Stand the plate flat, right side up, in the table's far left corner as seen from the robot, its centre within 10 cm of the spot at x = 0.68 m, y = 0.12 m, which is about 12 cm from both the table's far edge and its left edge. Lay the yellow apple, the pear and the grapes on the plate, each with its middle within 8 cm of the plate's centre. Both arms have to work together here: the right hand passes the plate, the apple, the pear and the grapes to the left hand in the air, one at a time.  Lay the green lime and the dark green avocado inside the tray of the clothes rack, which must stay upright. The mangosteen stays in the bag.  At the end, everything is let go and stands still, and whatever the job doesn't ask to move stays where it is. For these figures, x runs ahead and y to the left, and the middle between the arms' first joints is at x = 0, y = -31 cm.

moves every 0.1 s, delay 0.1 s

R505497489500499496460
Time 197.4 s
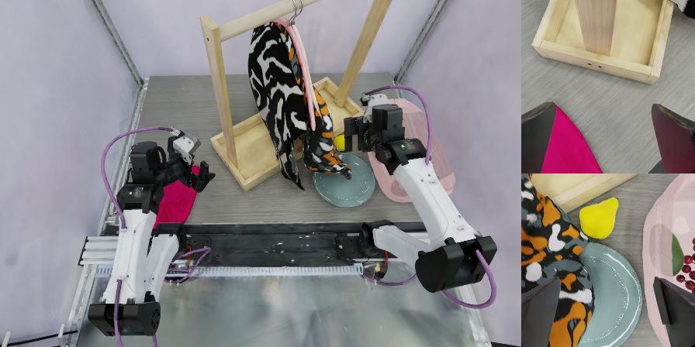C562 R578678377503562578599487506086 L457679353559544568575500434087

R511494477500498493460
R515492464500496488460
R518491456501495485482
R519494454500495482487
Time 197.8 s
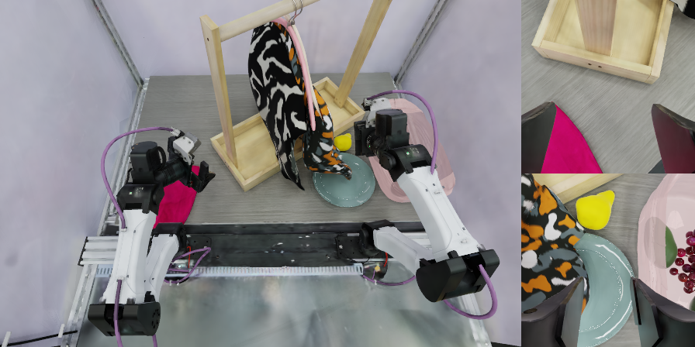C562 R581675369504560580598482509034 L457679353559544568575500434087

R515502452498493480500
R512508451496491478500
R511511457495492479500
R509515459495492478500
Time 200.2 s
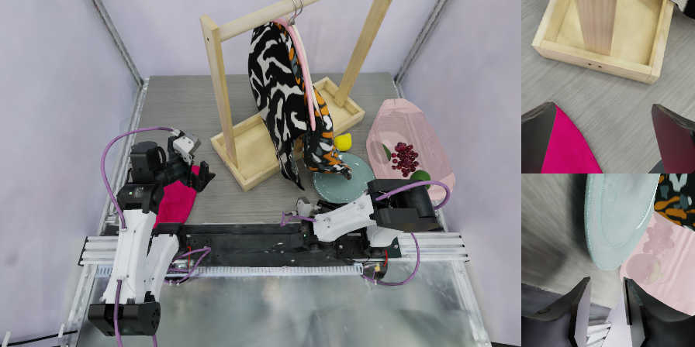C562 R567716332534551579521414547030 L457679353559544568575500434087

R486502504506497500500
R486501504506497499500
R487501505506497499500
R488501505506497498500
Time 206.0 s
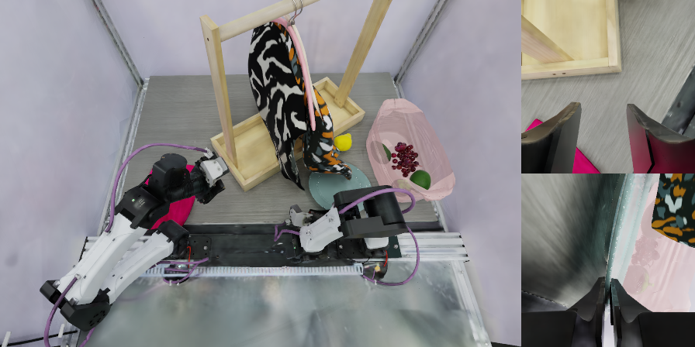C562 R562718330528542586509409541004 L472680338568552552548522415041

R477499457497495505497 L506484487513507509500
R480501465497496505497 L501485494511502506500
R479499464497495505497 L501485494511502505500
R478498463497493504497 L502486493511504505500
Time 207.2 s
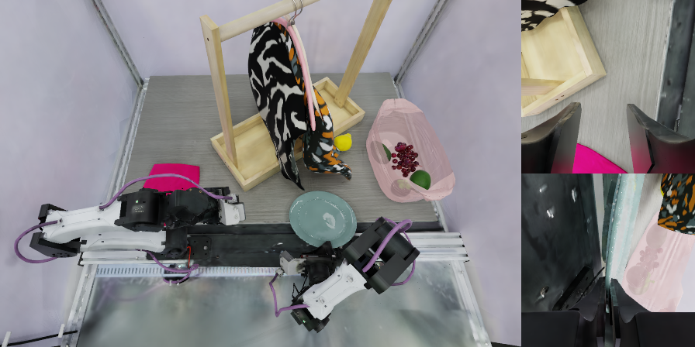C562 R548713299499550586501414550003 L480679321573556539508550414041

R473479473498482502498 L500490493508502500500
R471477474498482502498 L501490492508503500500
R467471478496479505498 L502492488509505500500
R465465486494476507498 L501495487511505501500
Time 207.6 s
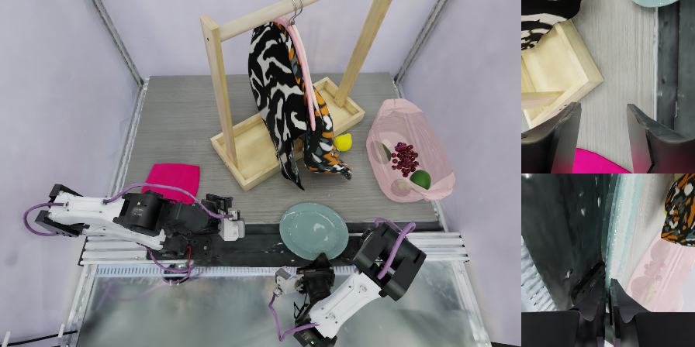C562 R542711291489555582498417556003 L481679317574556537500556417041

R462458498493473510498 L502497483513508501500
R458454505493470514498 L501501483513508501500
R460455513496471515498 L500503488513505500500
R466460521501474514498 L500506492512503500500
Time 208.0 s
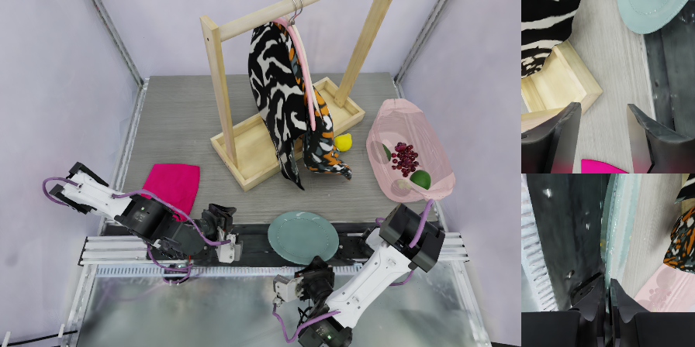C562 R535701289468567567496428570003 L483680308579554530485564425041

R472466524506478511498 L500505495511501500500
R476471521510482509498 L500502500509499499500
R479472519512484509498 L501502500507499498500
R481473519513487509498 L501502501507499498500
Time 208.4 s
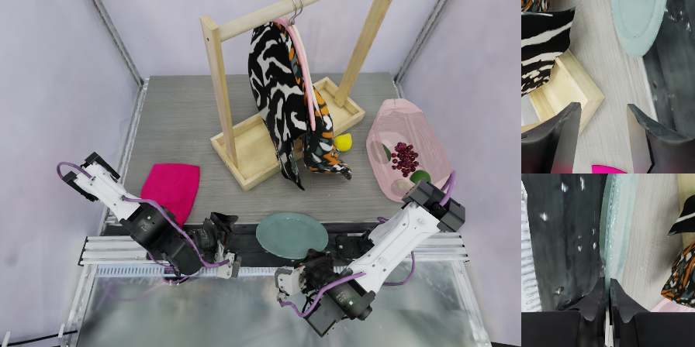C562 R532697292455569557492434574003 L483682305580553530479570432041

R483473520513489509498 L502503499506499498500
R484472520512490510498 L503501498505499498500
R484472520512491510498 L504500499504499497500
R485473519512492510498 L504499499504499496500
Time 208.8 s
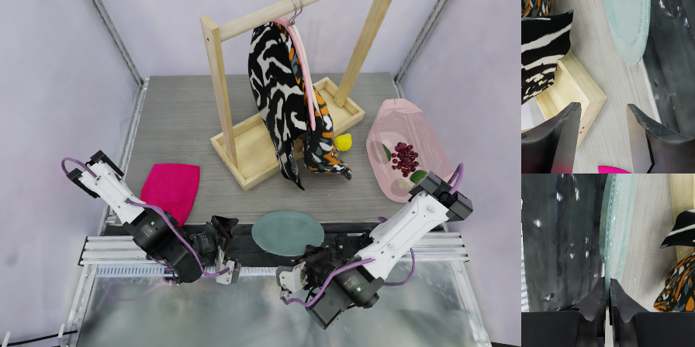C562 R531694295449569552488435575003 L483684303579553530475573437041

R485473519513493510498 L504499498504499496500
R486475517513494509498 L504498498504500496500
R488478516513496509498 L504497500502499496500
R489479514513497508498 L503496502501497496500
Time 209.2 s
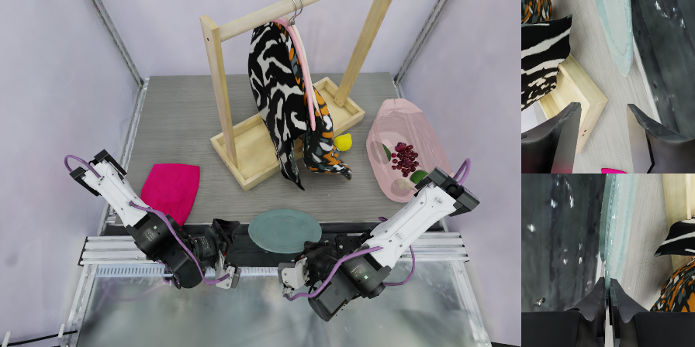C562 R529692296445568549486435575003 L484686302580553529473575439041

R489481514513498508498 L503494503501497496500
R490481514513499508498 L502494503501497496500
R490481514513499508498 L502494503501497496500
R491481513512500508498 L502495503501498496500
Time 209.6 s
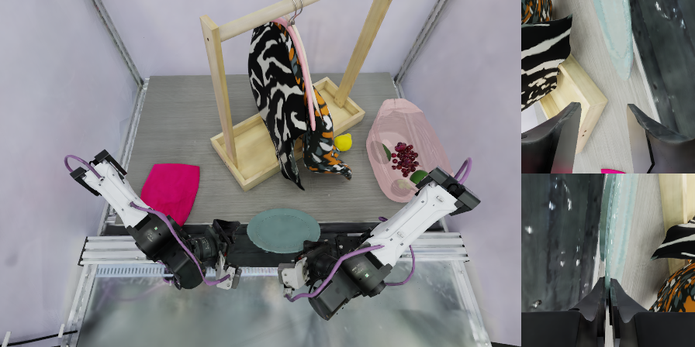C562 R529692297444566549485433573003 L484685302580551531475575439041

R492483512510501507498 L502496501500498497500
R494486510508501506498 L501498500
R496489508506501505498
R497492505504501504498
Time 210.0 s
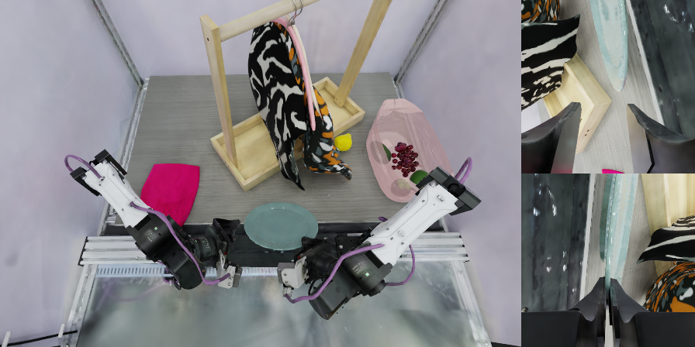C562 R527689299441561553487428568003 L484684303581549532478576439041

R498495503503501503498
R499498501
hold
hold
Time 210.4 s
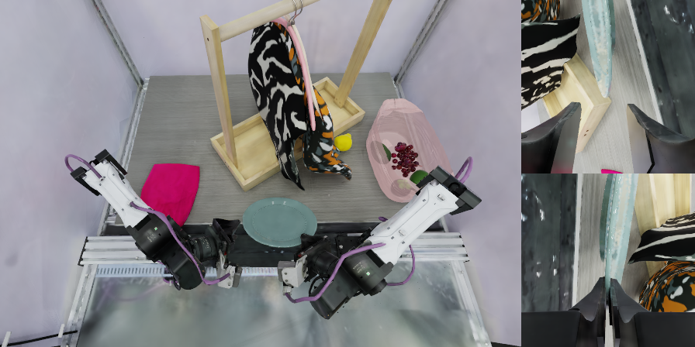C562 R527687300440557555490426566003 L484684303581549532478576439041

hold
hold
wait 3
L501504503501503499500
L501507506501505498500
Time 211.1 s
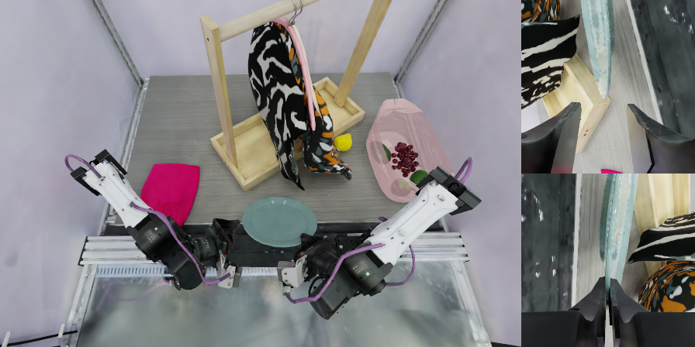C562 R526687300440557556490425566003 L485684303581549532478576439041

L505512510502508496500
L510513511501510495500
L512508506501510496500
L517505499501510498500
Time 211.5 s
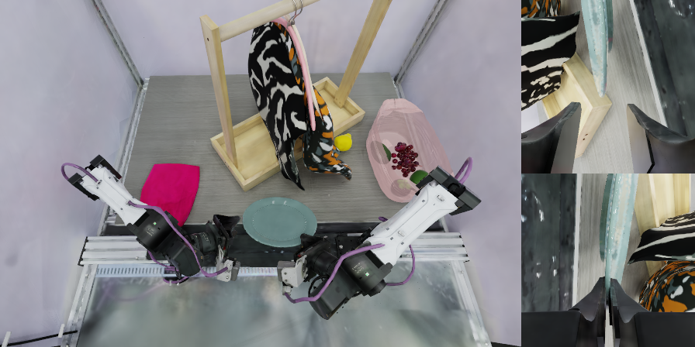C562 R526687300440557556490426566003 L484690309583545532480578441041

L520502493500510498500
L520503493499509498500
L518503495500507499500
L517502494500507499500
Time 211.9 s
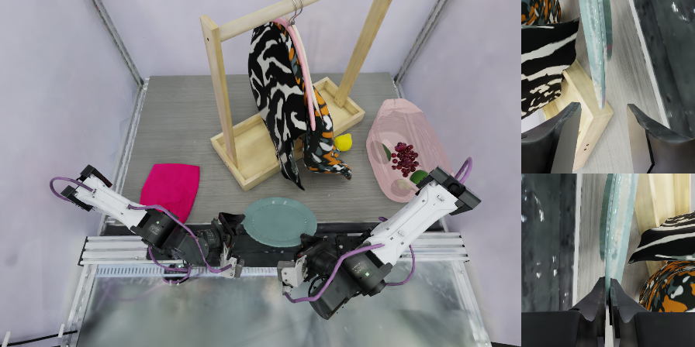C562 R526687300440557556490426566003 L488691309584545529478578442041

L516501494499507498500
L514502496499506498500
L514501497499505498500
L512500495499505498500
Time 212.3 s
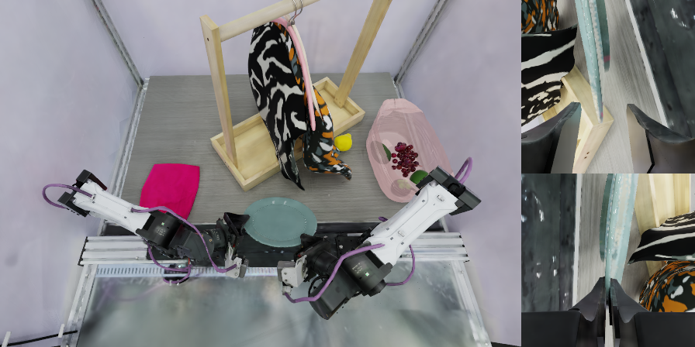C562 R526687300440557556490426566003 L491693310585545528477579443041

L510499495499505498500
L507498495499505498500
L506497496499504498500
L505497496499503498500
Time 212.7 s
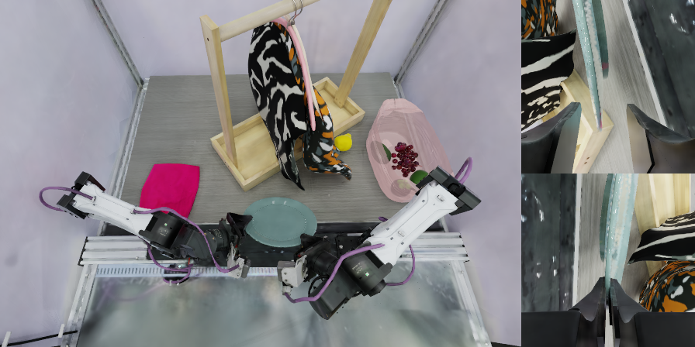C562 R526687300440557556490426566003 L492693309585545526476578443041

L504497496499503498500
L504498497499503498500
L502499498
hold
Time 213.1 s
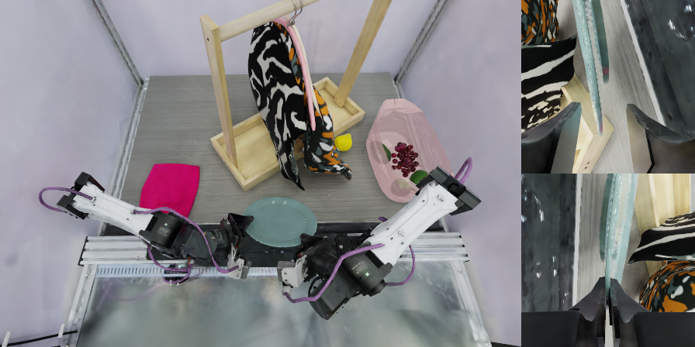C562 R526687300440557556490426566003 L493693308586544524475578443041

hold
hold
hold
hold
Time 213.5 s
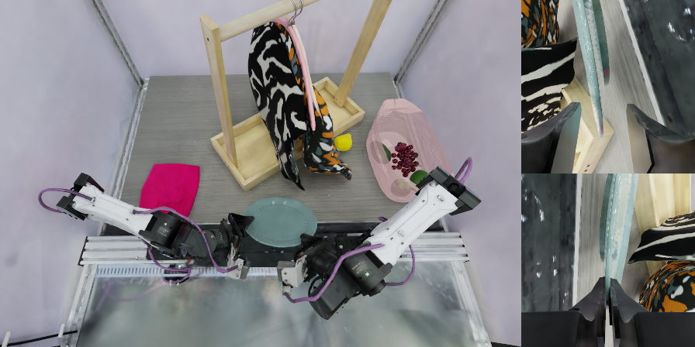C562 R527687300440558556490426566003 L493693308587544523476578443041

L500500500500499500460
L500500500500499500460
L500500501500499500474
hold
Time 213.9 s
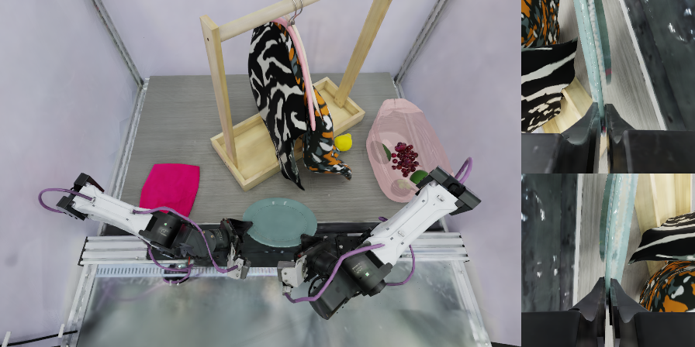C562 R527688300440558555490426566003 L493693308587544523476578443003

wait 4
R500499500500500500538
R500499500500500500538
R500499500500500500531
L500497500
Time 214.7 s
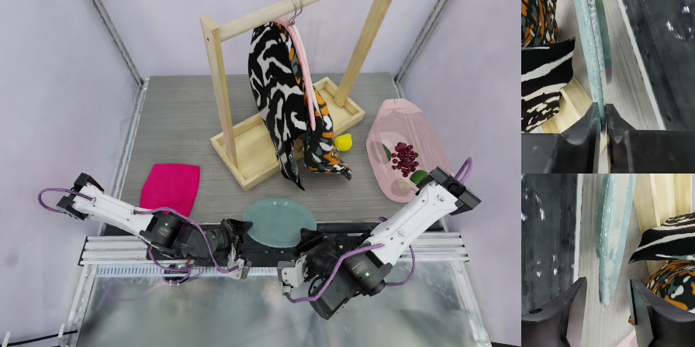C562 R527688300440558555490426566040 L493694308586545523474578443003

L500496500
L500496500
L500496501
R505495496 L493492499
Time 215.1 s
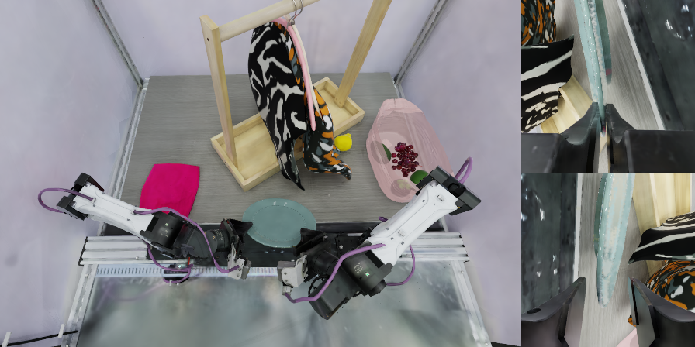C562 R527687300440558555490426566040 L493694308586545524475578443003

R510491491 L485489496
R518482487499501500500 L474482497499499502498
R525477488499503500500 L467474502498497504498
R527476508496509500500 L466466512497493508498
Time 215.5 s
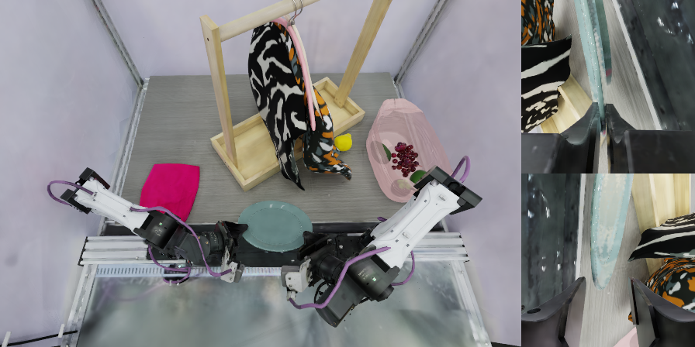C562 R529682295438558553489427568040 L488690306587545520473577442003

R526477528495514500500 L467468520497490512498
R524480540493517500500 L467475523497489515498
R524479543491517500500 L467481524498489519498
R523481540489515500500 L467485520497491521498
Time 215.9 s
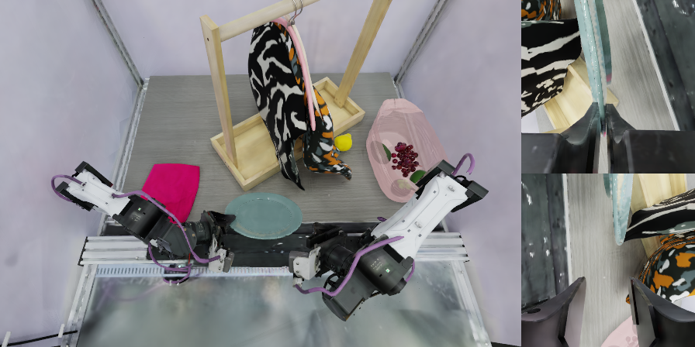C562 R534674304445559559503431572040 L480679311581552527474573436003

R522485535489513498500 L468487516495493520498
R523486533490512497500 L468487514495493520498
R522486531490511497500 L467488512494493520498
R521488527490509497500 L469489510495494519498
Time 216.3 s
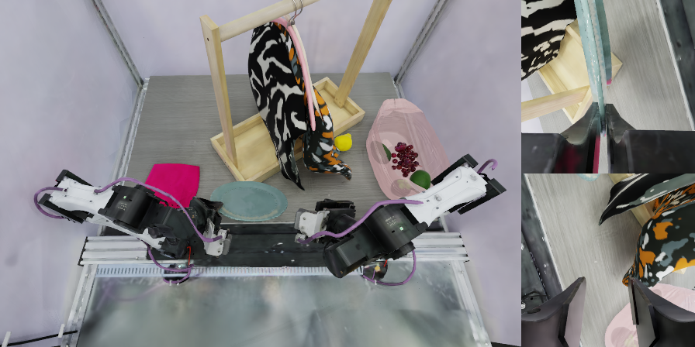C562 R541667317454563563520438576040 L472673318568565534473566430003

R522487527490509498540 L468492511495494520498
R522487525489509499540 L466495512496494520498
R519489520490507499534 L469497511497495519498
R519488519490507499508 L468499513498495519498
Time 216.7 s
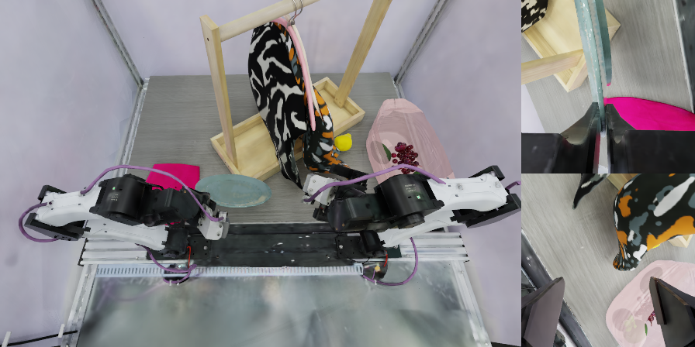C562 R549661329465567566536444575081 L463669323552575541475559423003

R518488519490507500505 L467501515498494519498
R513491513491504500500 L472501512498495516498
R513491515491504502500 L472502514499495515498
R512490515491504503500 L473503516499496515498
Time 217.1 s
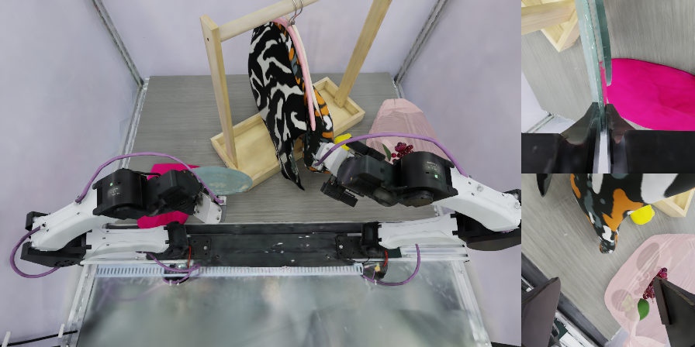C562 R556656336474570566546449572086 L454670329535581546477556420003

R515488522491507505500 L469505524500492514498
R513486524492507506500 L467506528501491515498
R502492515494500506500 L480507519500499511498
R495494517494498506500 L487509523501502510498
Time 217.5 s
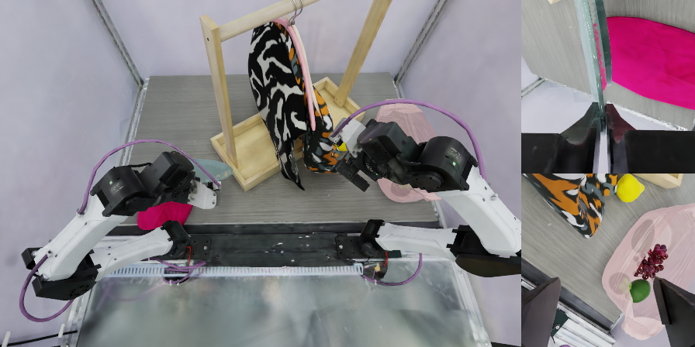C562 R567651344486573567563454563086 L441671337514583554487555418003

R493496520495498507500 L490510528502502508498
R496493525496501508500 L488509533503499507498
R498493531497502510500 L488508539504498506498
R496493534497501511500 L491507543505500504498
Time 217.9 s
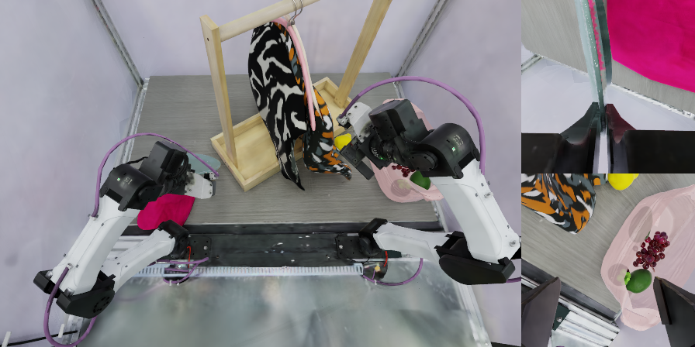C562 R571650349490577563568459561086 L434674344503583556489556418003

R497493539498501512500 L491507547506500503498
R492494532500498510500 L496505537505502501498
R489497536501497511500 L498503539507503500498
R489500541501498512500 L497503541508503499498
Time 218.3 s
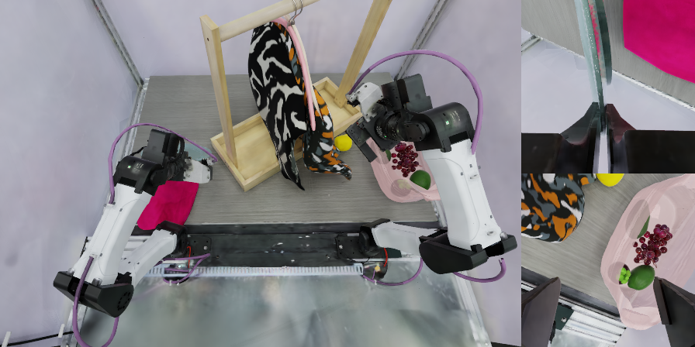C562 R574651358493581558575466557086 L429676355495581558491558419003

R493498548502501513500 L493506547509502499498
R492497541503500511500 L495503538508502499498
R488500543503498511500 L497504541508503498498
R487501544504498512500 L498503544510503498498
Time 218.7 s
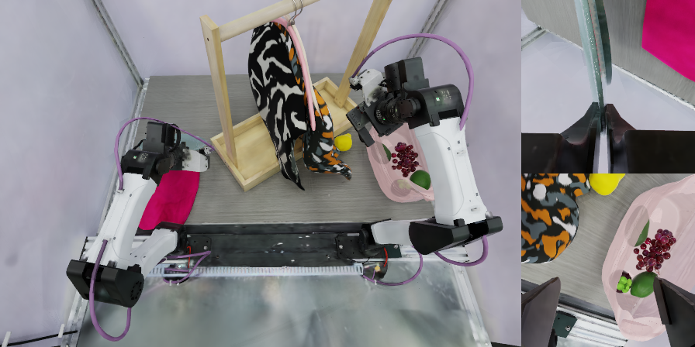C562 R577653368493583555581473552086 L425680365491578561493561421003

R489502551504500513500 L494503549511502497498
R490502544504500511500 L495502540510502498498
R487504544504499512500 L496501542510503498498
R485504545505500513500 L496500544512503498498
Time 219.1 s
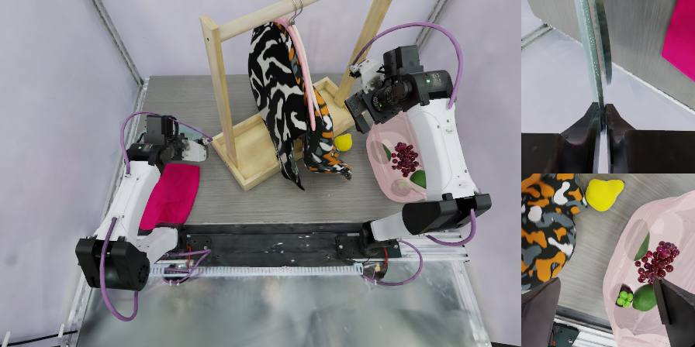C562 R577656379491584553584478550086 L421683375489575566496566425003

R485505551505502514500 L494503551513502497498
R485504543504501513500 L496502541511502498498
R482506543504501513500 L496501542512503497498
R481507543504502514500 L496498545514503497498
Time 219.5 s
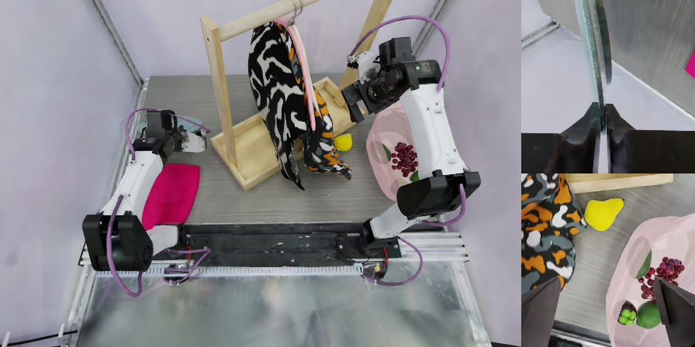C562 R576661390488585552587484547086 L418686386488571570499570429003

R479508548505503515500 L493501552515502497498
R482506540505502513500 L496501542512503498498
R481509540504502513500 L498501542513503498498
R479508542505502514500 L498499544514503498498
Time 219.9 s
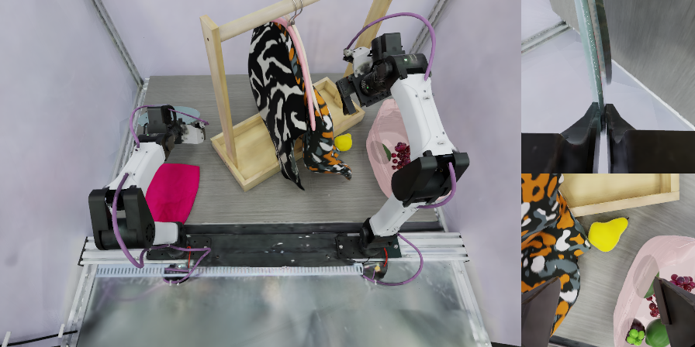C562 R573666399485585551590490543086 L415690397487566574501575433003

R477510548505503515500 L495501551516503498498
R479508540505501513500 L497500542513503498498
R478510539504501513500 L497497543515502498498
R476509540505502513500 L498492546517502498498
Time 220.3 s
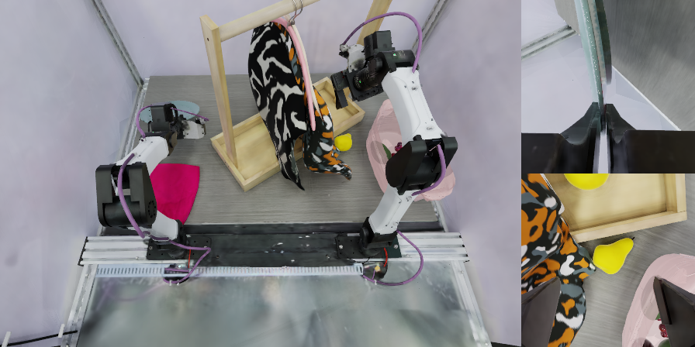C562 R570672409482585550592496538086 L413697406486562577502578437003

R474510546506502515500 L496495554519502498498
R477509538505501513500 L496492545516502498498
R475512537504501513500 L495489547518501498498
R474511538505501514500 L496484550521501498498
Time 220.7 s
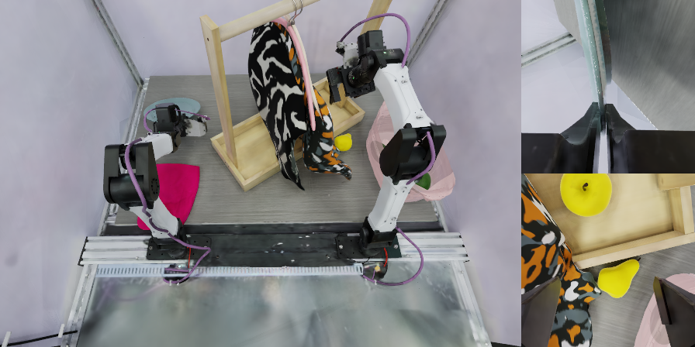C562 R568678418480584551594502533086 L411705415485559579503581441003

R471510542506501514500 L496486555523501498498
R473509536506500513500 L496487546520501498498
R473508532505500512500 L497488538517501498498
R473505528505499512500 L497483534517501499498
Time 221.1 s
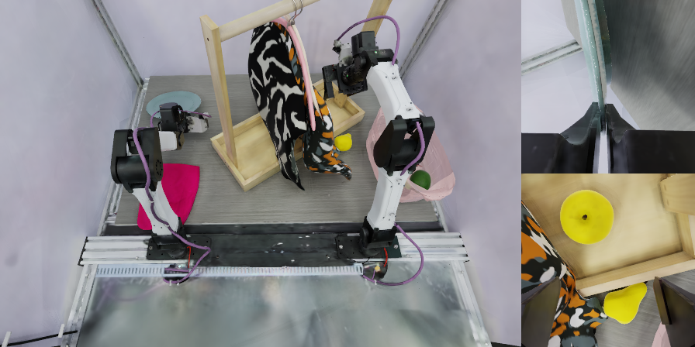C562 R565685427478583552595507529086 L410711425485552584504585448003

R474501527506499511500 L497481534517501499498
R475502524506498511500 L497484531516502499498
R477502520505498510500 L498485527514502499498
R478499519505497510500 L498483524513502499498
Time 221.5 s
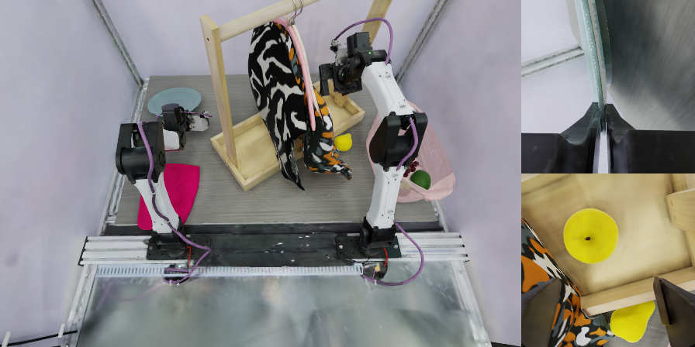C562 R563688432477582553596511526086 L410714430484546587504588454003

R479498519506497509500 L498483522512502499498
R479498517506497509500 L498484521511502499498
R479498516505497509500 L498485521510502499498
R478499516505497509500 L498486521510502499498
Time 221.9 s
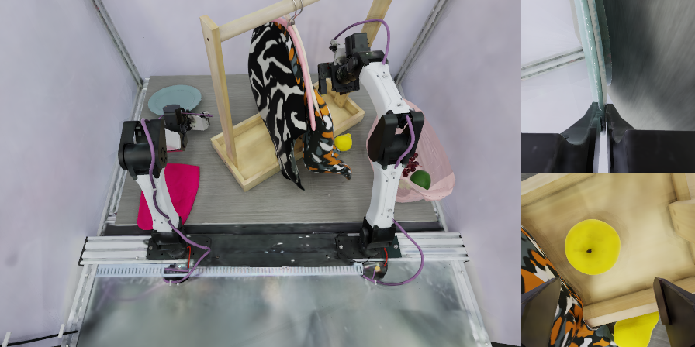C562 R562689435476580554596512525086 L410715433484543589504590457003

R479499514504496508500 L498485518509502499498
R481497511504496507500 L499484515508502499498
R482494509505496507500 L499484513508502499498
R483493508505496507500 L499483513507502499498
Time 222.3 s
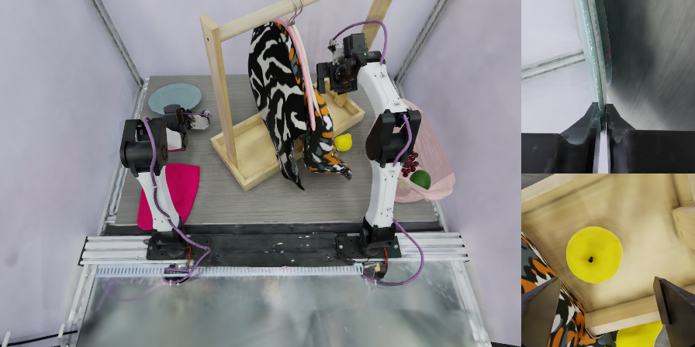C562 R561690436475580554596514524086 L409715434484542589504591458003

R483493507505495507500 L499483513507502499498
R483493507504495507500 L499483513507502499498
R485494505504496506500 L499484511507502499498
R489496503502497504500 L500488508505502499498
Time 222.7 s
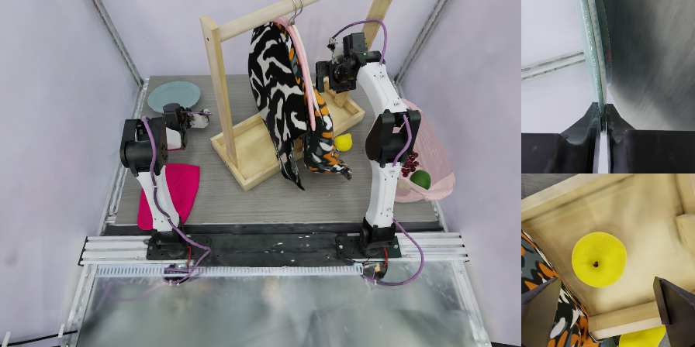C562 R558689438471578556595516526086 L408713436484539591505592461003

R493498502502498503500 L502493505503502499498
R498500500 L503498503
L503500501
R502503498
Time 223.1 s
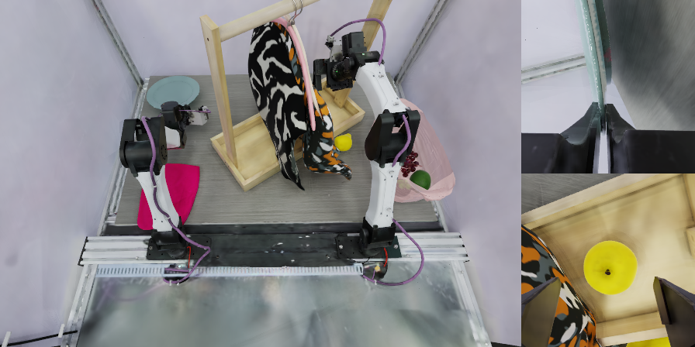C562 R556688439467575557594519529086 L409711437485536592505593464003

R503504497
R503503497
R503502498
R503500499
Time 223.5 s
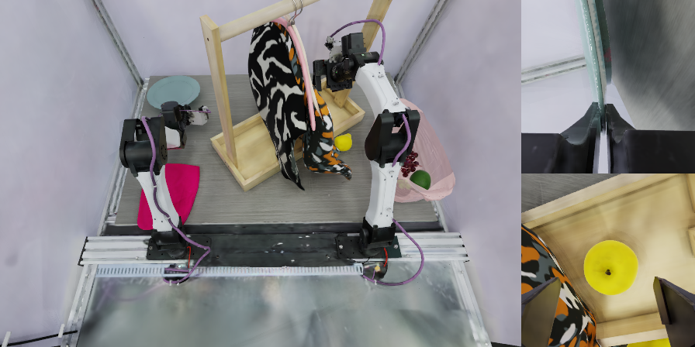C562 R556689439467576557594519529086 L409711437486536592505593464003

R503500499
R502500499
R502499499
R502499499
R502499499
R500506499495504502500 L500507501
R498512499492508505500 L500513502
R495526498487511507500 L499518503
R493539498483513509500 L499518503
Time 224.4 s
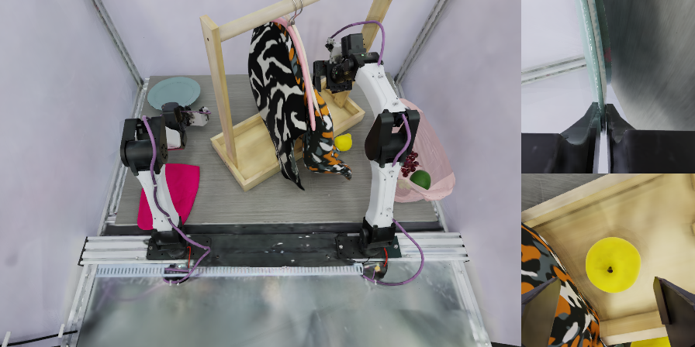C562 R555690437468577555594523524086 L409715437486538591505592462003

R492549498481512508500 L499514504
R493549496482510506500 L499511503
R493535497487507505500 L499511502
R494524497491505504500 L499510500
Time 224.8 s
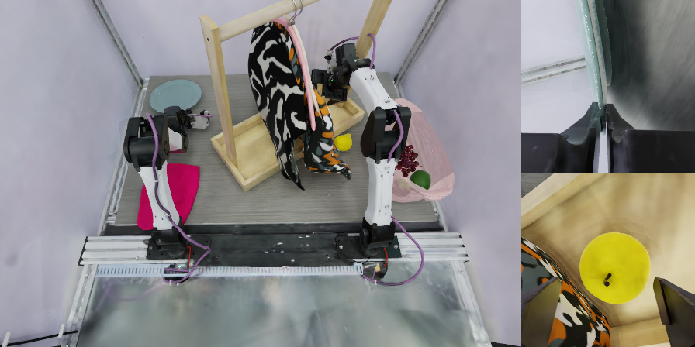C562 R554705436469584544595531508086 L409718438486535593505594465003

R494518498493503503500 L500508499
R494519498493502502500 L500508498
R494519498494501502500 L500507498
R495519498494500501500 L500508498
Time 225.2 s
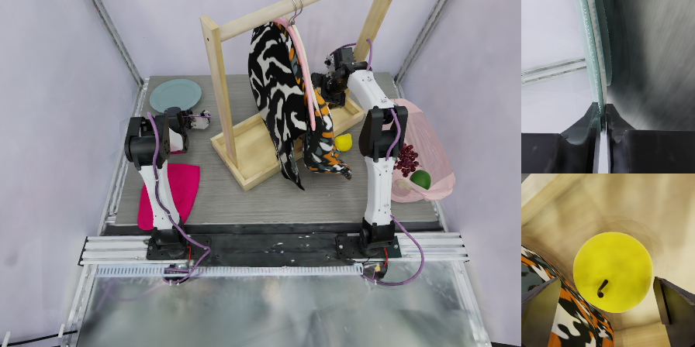C562 R554709436469586541595532504086 L409718439486534593505594466003

R495515498496499501500 L500508498
R496514499497499501500 L500507498
R496515499497498500500 L500507498
R497518499497498500500 L500507498
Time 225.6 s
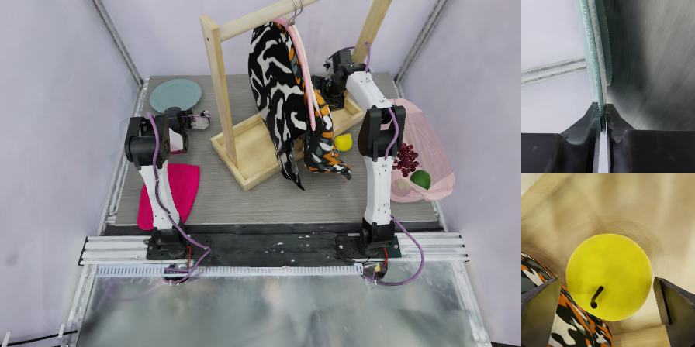C562 R554711436469586540595532503086 L409718439486534593505594466003

R497521499497498500500 L500507498
R497520499497498500500 L499507498
R497517499497498500500 L499507497
R497515499497498500500 L500506497
